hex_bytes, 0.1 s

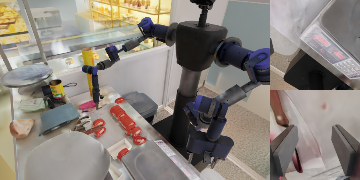R -312 869 1039, -3 99 -11, 18 -10 -98, 37. L 296 683 419, -2 100 -1, -97 -2 23, 90. Camera 948, 0 56 83, 100 0 0

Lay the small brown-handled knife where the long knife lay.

80C77281F81681F784984800800800800800800012
